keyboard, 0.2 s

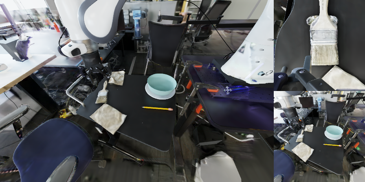R -205 322 407, 1 100 -1, 100 -1 6, 78. Camera 437, -1 70 71, 100 2 0

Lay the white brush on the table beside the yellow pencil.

> a2 w1 q1
